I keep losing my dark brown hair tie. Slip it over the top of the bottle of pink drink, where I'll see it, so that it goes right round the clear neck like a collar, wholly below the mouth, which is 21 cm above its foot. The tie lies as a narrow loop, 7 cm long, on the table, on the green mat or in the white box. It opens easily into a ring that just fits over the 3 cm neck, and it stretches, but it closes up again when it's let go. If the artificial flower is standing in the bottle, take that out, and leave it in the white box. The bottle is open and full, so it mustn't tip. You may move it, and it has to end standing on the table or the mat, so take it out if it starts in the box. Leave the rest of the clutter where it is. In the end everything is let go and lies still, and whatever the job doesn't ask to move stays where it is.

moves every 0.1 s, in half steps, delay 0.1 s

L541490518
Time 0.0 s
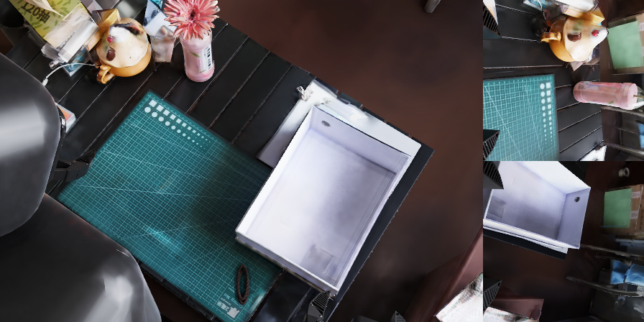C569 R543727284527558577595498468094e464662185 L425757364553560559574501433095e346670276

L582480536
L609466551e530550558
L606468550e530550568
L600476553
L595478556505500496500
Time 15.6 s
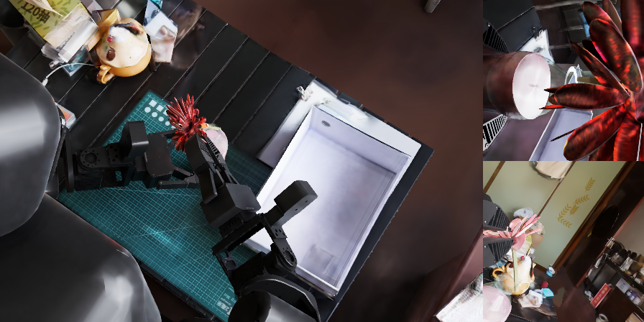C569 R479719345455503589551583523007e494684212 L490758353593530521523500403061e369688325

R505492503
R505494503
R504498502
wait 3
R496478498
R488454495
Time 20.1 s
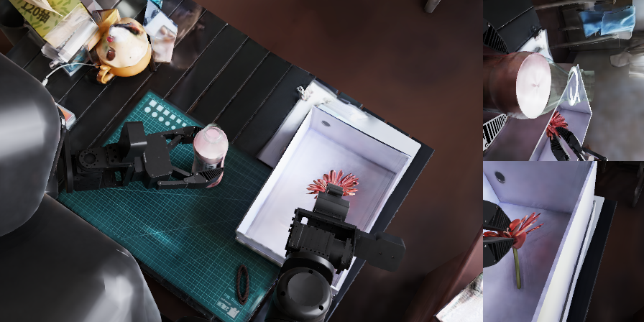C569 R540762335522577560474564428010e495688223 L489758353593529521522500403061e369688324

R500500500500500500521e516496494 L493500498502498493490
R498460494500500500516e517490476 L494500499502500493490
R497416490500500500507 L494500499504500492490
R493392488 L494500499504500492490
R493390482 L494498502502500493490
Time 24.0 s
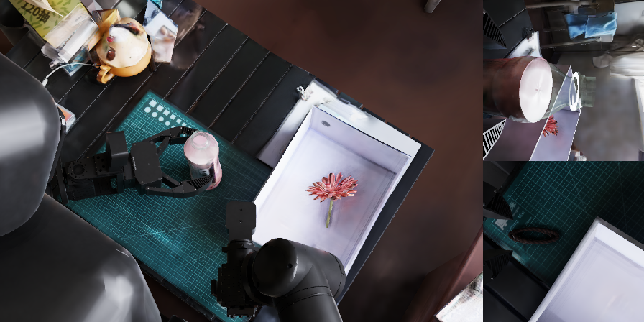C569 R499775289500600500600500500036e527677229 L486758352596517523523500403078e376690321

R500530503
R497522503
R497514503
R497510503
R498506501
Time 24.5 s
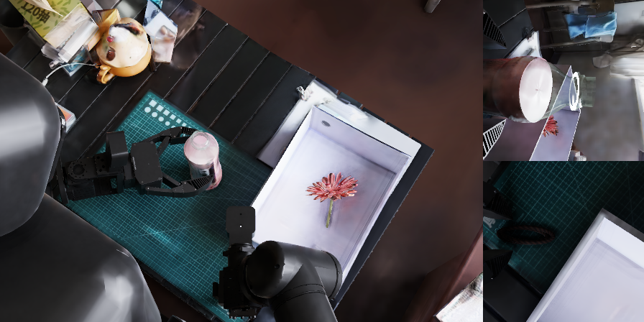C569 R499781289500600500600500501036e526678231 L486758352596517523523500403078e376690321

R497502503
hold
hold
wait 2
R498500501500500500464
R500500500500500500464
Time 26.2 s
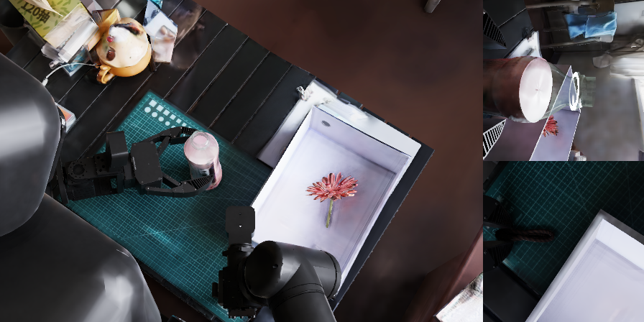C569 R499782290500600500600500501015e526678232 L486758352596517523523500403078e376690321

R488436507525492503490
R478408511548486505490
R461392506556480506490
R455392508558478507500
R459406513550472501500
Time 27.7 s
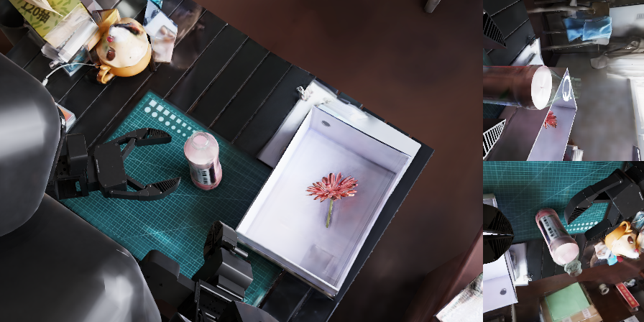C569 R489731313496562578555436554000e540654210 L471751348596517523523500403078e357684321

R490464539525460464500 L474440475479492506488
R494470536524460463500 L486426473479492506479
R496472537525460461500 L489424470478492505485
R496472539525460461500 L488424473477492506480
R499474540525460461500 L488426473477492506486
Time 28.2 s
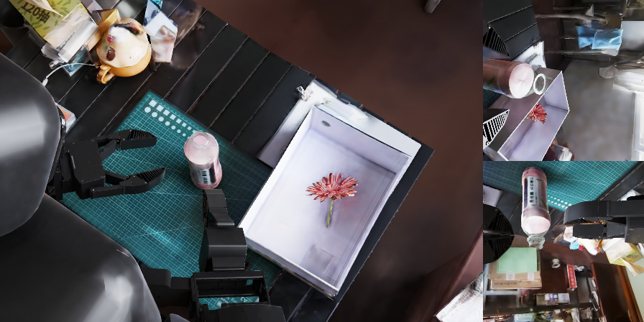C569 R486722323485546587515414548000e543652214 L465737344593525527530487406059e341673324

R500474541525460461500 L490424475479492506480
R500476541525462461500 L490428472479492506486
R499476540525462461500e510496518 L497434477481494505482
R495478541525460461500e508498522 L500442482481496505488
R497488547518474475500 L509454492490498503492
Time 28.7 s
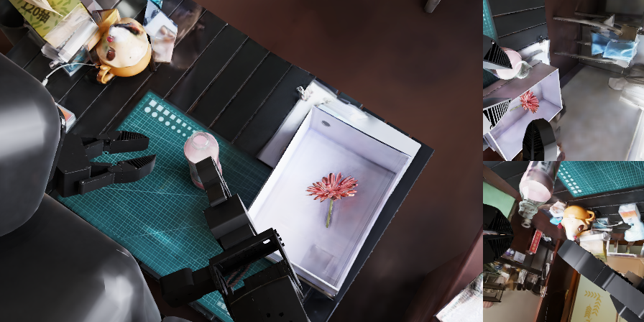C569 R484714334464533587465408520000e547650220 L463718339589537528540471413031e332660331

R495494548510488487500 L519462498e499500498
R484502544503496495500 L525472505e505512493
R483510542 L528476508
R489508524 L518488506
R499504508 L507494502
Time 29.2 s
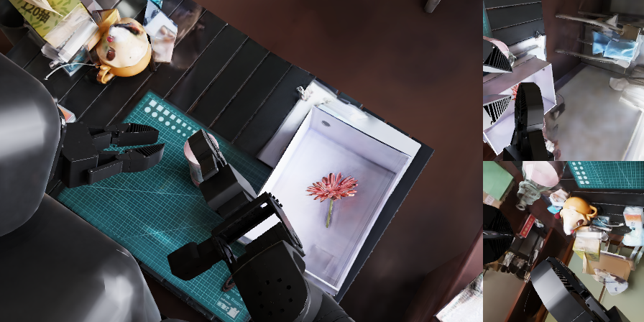C569 R481714345459531586455411511000e547654227 L468710339588539527540469414026e332660332

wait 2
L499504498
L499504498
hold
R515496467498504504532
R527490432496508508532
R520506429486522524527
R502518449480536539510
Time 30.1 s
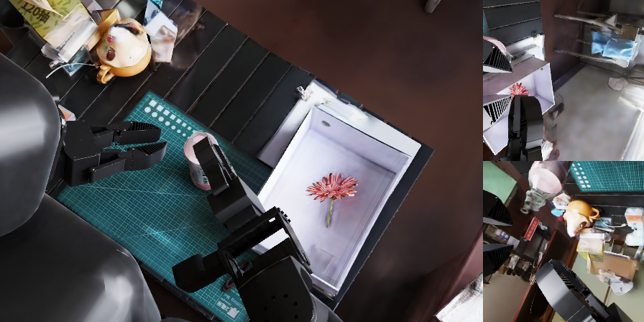C569 R484713339462530587458410513022e547652223 L468710339588538527540469414026e333660332

R490526456481540544500
R489530455480538542500
R490530456479538543500
R491528458481540544500
R491528461481540544500
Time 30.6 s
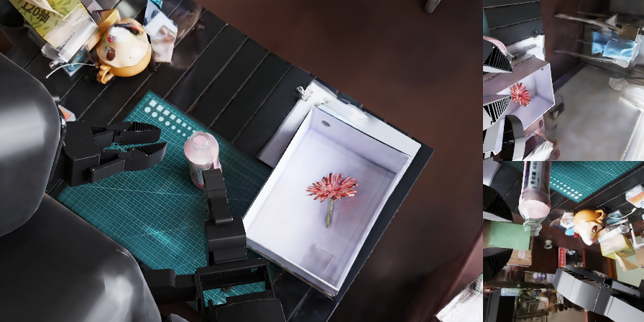C569 R486721328484537591505408538032e542655215 L468710339588539527540469414026e333660332

R491530461480540542500
R496528464482540541500e465522470
R495530463481540544500e464520465
R500532462481542544500
R498532463482542541500
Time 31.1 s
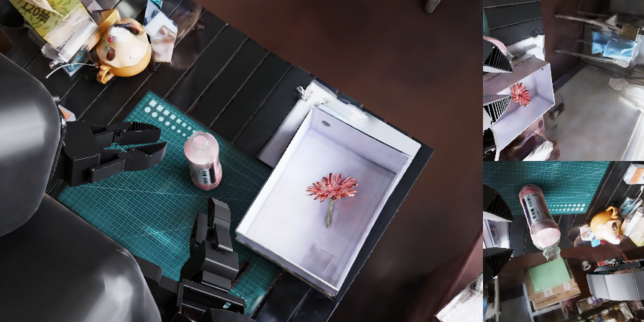C569 R486730317501551586554427542032e534661209 L468710339588539527540469414026e333660332

R498534463482540541500
R499536464482540541500
R501536466483542540500
R501538466482542541500
R504544463482542541500
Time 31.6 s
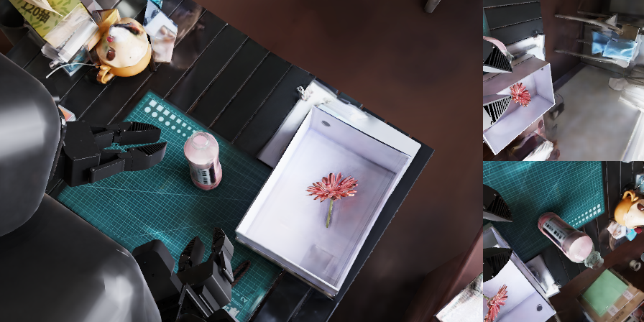C569 R485739309508565575586457528032e527664203 L468710339588539527540469414026e333660332

R509542467480542539500
R507546468480542539500
R511542476482542538500e455510477
R514548476473544530500e440530490
R515548477465544521500
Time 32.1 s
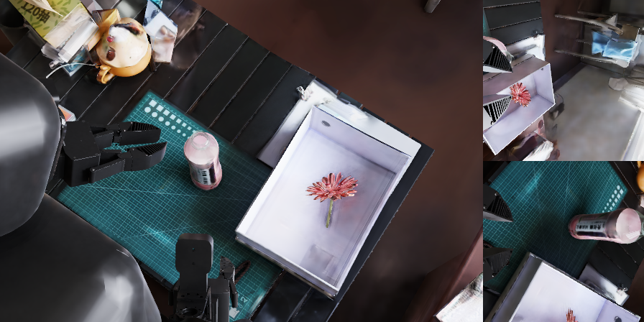C569 R486752300505582556600498493032e516667198 L468710339588539527540469414026e333660332

R515546490464544516500
R518548493461544516500
R523546499461544516500
R524548501461544516500
R523550499460546515500
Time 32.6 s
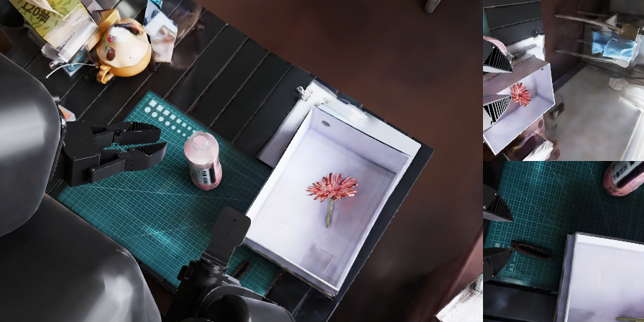C569 R488764296506597522589505454032e498681207 L468710339588539527540469414026e333660332

R520550499460546515500
R511530501476526509500
R507512499493508504500
R503502497
hold
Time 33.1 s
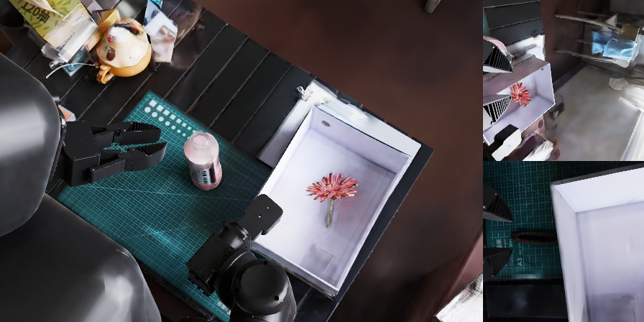C569 R491771296500600500575500434032e489688221 L468710339588539527540469414026e333660332

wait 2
R502518499
R502534499
R500542497
R500544497e529498504
R500534497e531498503
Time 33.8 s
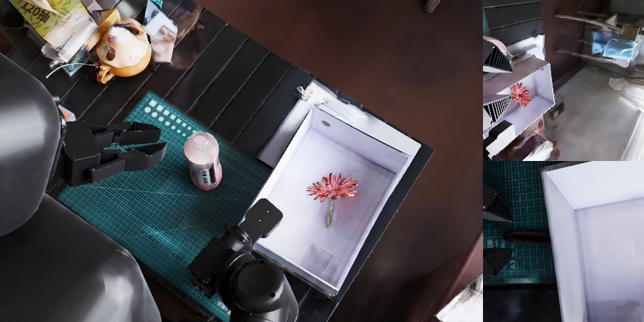C569 R491778296500600500575500434032e490689222 L468710339588539527540469414026e333660332

R502524496
R499514498
R500510497
R502506499
R502506499e520496499
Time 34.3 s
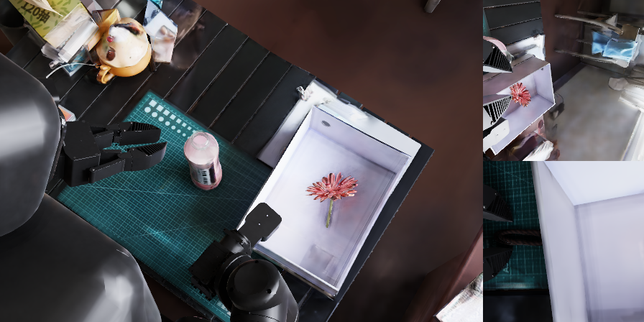C569 R491782296500600500575500434032e494688223 L468710339588539527540469414026e333660332

R502504499e519496498
R502504496
R501504494
R501504494
R501504494
R502504496
R502504496
R501504494
R501504494
R501504494
R501504494
R501504494
R501504494
R502500493
R502496493
R502496493
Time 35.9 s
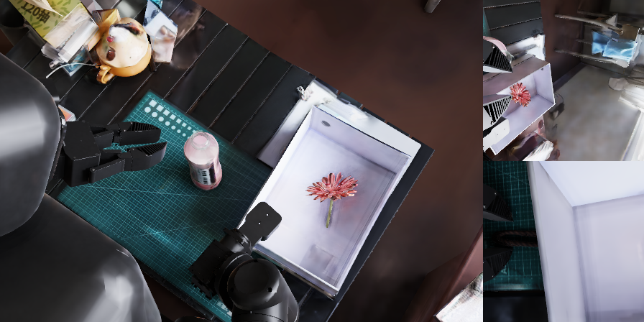C569 R491782296500600500575500434032e496688223 L468710339588539527540469414026e333660332

hold
hold
hold
R502500499500498500468
R500500500500498500468
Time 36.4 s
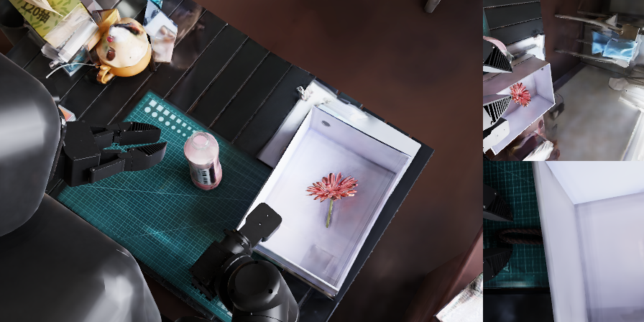C569 R491782295500600500575500434028e496688223 L468710339588539527540469414026e333660332

R501500502502500499477
R500500500502500499486
R498500501500500500486
R498500501500500500486
hold
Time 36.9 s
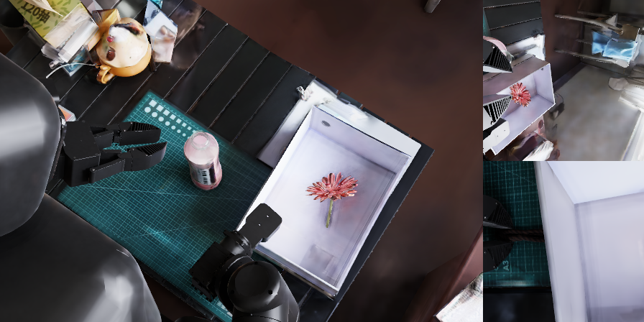C569 R491782295500600500575500434015e496688222 L468710339588539527540469414026e333660332

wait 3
R497494500
R497488497
R496478493
R497472490
R498482491
R502494496
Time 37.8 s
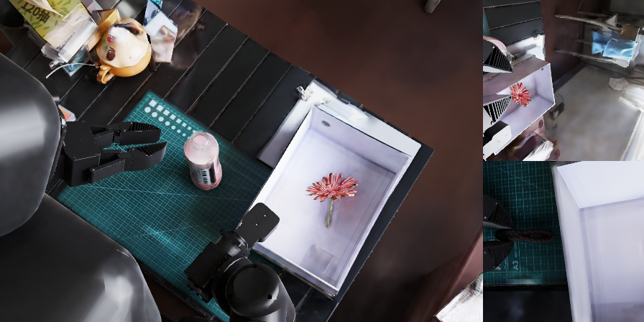C569 R490778294500600500575500434015e495687220 L468710339588539527540469414026e333660332

R505500496
R506500498
R506500498
hold
hold
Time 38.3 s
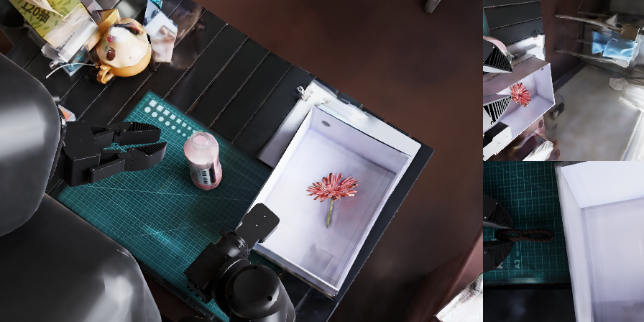C569 R490777294500600500575500434015e496687219 L468710339588539527540469414026e333660332

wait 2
R494472502515480493490
R487444506531462487490
R473430504538452487490
R471428503540452485490
R471428506539454484490
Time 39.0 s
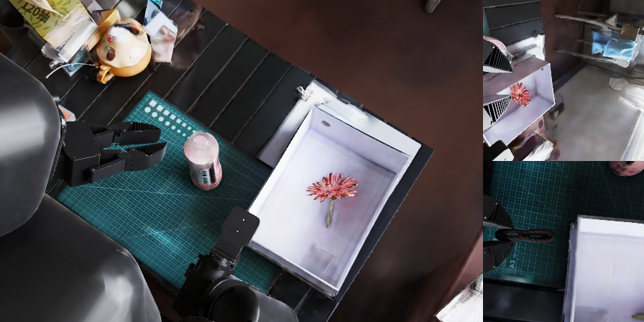C569 R489767295507597523590504456015e503680209 L468710339588539527540469414026e333660332

R469428507537454485490
R472432513536454484490
R479438515533454481490
R480446519525454474490
R485450523521456465490
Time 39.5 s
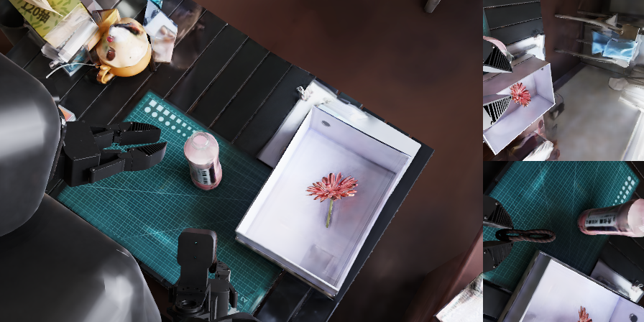C569 R486750299508583555600493496015e518667199 L468710339588539527540469414026e333660332

R487450531519456464490
R488454533519456464490
R493454539521458462490e526496522
R491458536521458462490e526494522
R492460535518458462490
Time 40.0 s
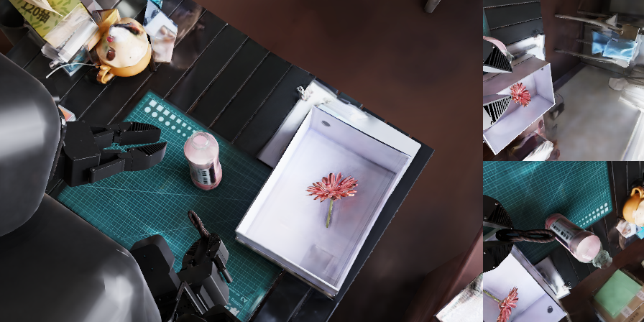C569 R485738308511567573586457528015e526665204 L468710339588539527540469414026e333660332

R494462533518456462490
R495460538520456461490
R495464535520456461490
R497470534518458462490
R499472534518458459490
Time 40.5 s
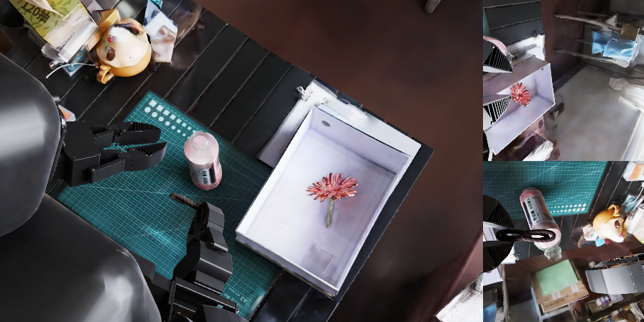C569 R485728317502552586554427543015e535662210 L468710339588539527540469414026e333660332

R498472535518458459490
R499476534518458459490
R502476534518458459490
R504478536518458459490
R505476537520458458490e519478513
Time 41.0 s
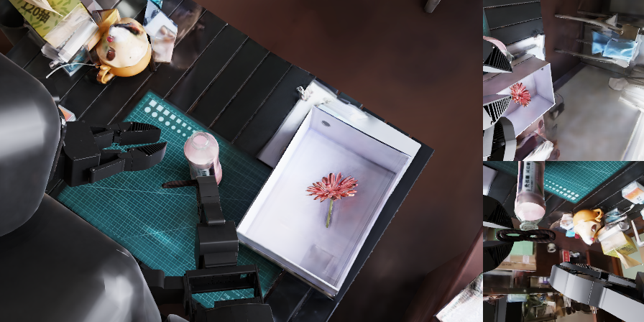C569 R484719327484538591507408539015e542656216 L468710339588539527540469414026e333660332

R506476536520460458490e519480513
R508480538521460459490
R506482539521458459490
R504490543514474470490
R500494547507488484490
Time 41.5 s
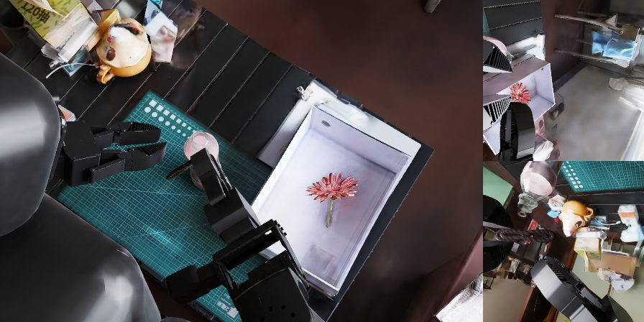C569 R484713337461531587460410514015e547651222 L468710339588539527540469414026e333660332

R481504544502494496490
R484512544
R488510526
R496504508
hold
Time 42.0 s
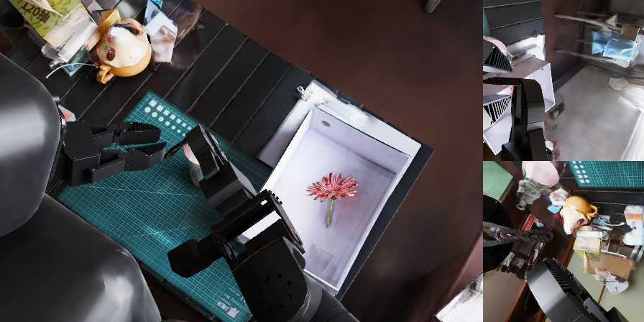C569 R481714345459530586456411511015e547655229 L468710339588539527540469414026e333661332

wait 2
L511508504
L522516508
L529520510
L529520510
L518512506
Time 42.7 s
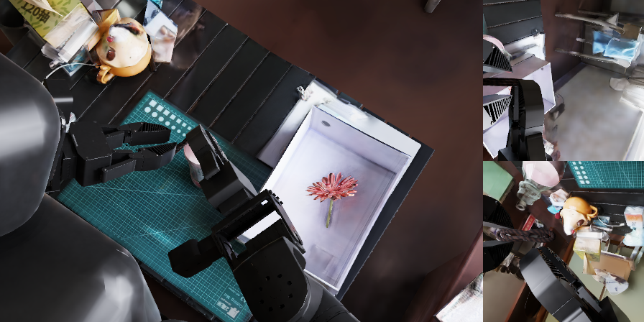C569 R481714345459531586456411511015e547655229 L471713340588539527540469414026e335664330

L507504505
hold
hold
L500500500500500500474
L500500500500500500474
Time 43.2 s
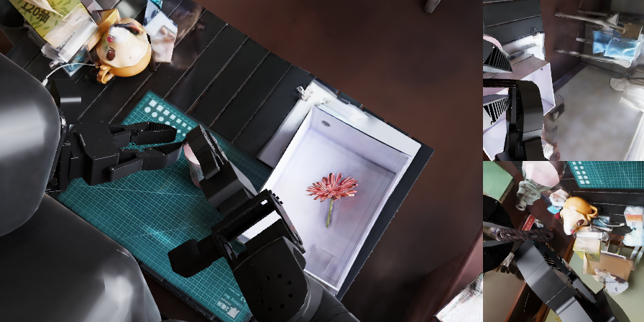C569 R481714345459531586456411511015e547655229 L474714341588539527540469414026e337667330

L500500500500500500482
L500500500500500500492
L500500500500500500493
L500500500500500500493
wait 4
L500500500500500500514
L500500500500500500510
L500500500500500500508
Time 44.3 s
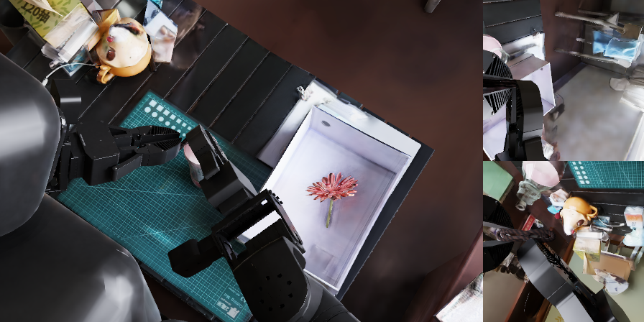C569 R481714345459531586456411511015e547655229 L474714341588539527540469414012e337667330

hold
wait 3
L500502500
L502504499
hold
hold
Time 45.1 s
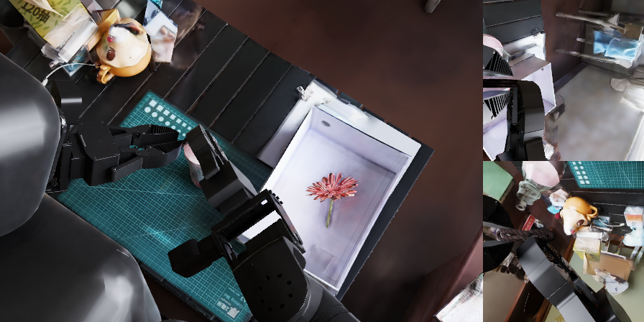C569 R481714345459531586456411511015e547655229 L474715341588539527540469414017e337667329

hold
hold
L500500500500500500483
L500500500500500500483
L500500500500500500489
L500500500500500500492
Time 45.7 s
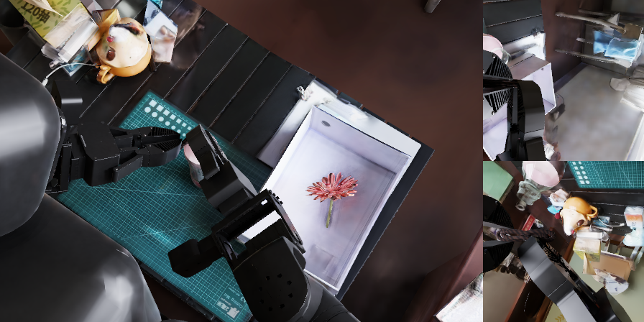C569 R481714345459531586456411511015e547655229 L474715341588539527540469414008e337667329

L500500500500500500493
L500500500500500500493
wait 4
R500500500500500500518
R500500500500500500518
R500500500500500500516
R500500500500500500507
hold
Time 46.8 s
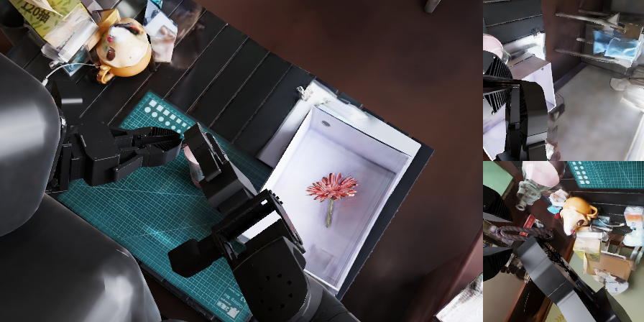C569 R481714345459531586456411511031e547655229 L474715341588539527540469414008e337667329

hold
hold
hold
R505496491
R512492480
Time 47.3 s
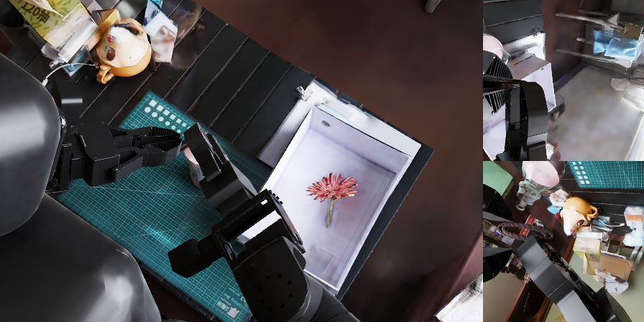C569 R481714345459531586456411511032e547654229 L474715341588539527540469414008e337667329

R517490473 L502502506486500493493
R516490472 L503504510473500486493
R514490476 L502508519467498485493
R512492480 L501508517467498485493
R509494485 L502506519467498485493
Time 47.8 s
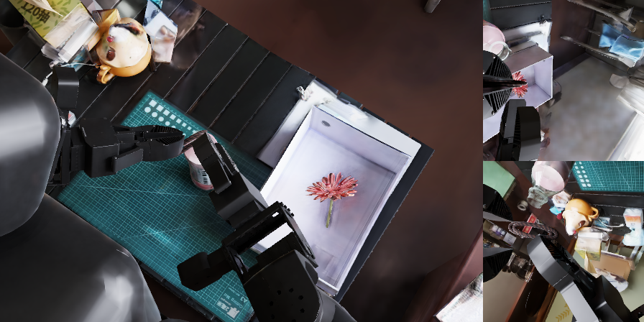C569 R485711340459531586455411511032e548650224 L475715342592535520536449422008e337667329

R505498488 L502508519466498484493
R504506502505508509500 L502506519466500484493
R507514515508516519500 L502506522467500485493
R507524518507520525500 L504506520467498485493
R510524518509520524500 L505506519466498484493
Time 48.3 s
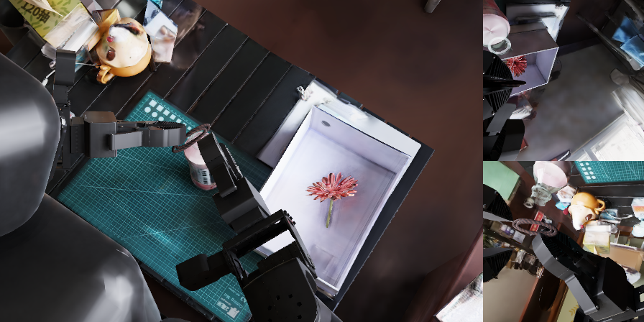C569 R487712341463523590464407509032e547652224 L476716346596525510527423442008e338667330

R509522521509520524494 L504508517466500484493
R511522522509520524494 L504506520467500485493
R511522522511520522494 L504506520467498485493
R512522521511520522500 L505506519466498484493
R512522521509520524500 L504508517465500485493
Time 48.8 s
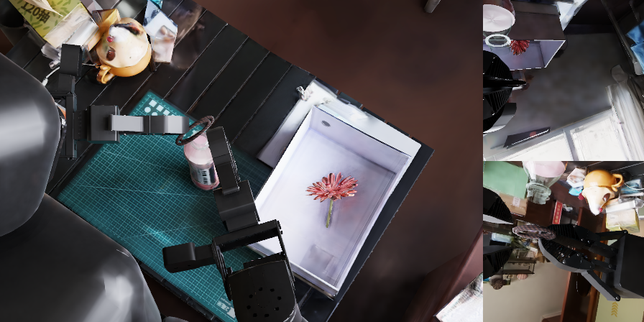C569 R489716346476507597487401504026e540663227 L477718350599513504514406470008e341670330

R512522521509520524500 L504506520466500484493
R509514514506512513500 L504504520466500484493e522520495
R505508503e486512493 L505508519467500485493e523522494
R506502501e494504492 L503504516481498492493
L500502510
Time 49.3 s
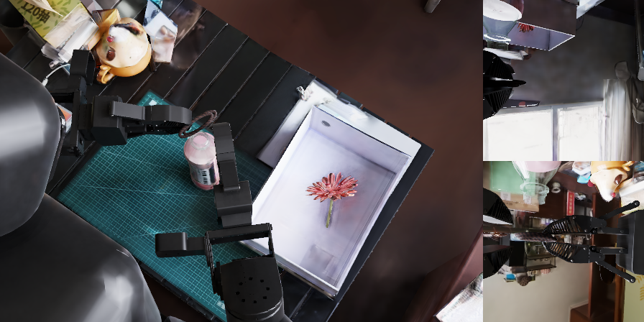C569 R490719349485499599500400499026e534670229 L478719353600500502500400498008e346674330

hold
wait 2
R494500505500500500494
R485500513500500500494
R480498516500500500492
R480500516500500500495
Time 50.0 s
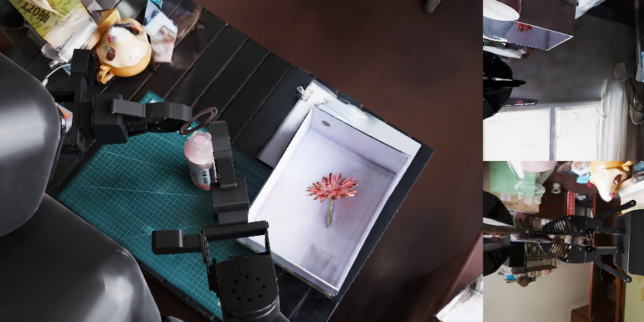C569 R488719351486500599500400500021e533672230 L478719354600500503500400500008e346675330

R489500509
R496500501
hold
hold
R500500500500498500495
R500500500500498500495
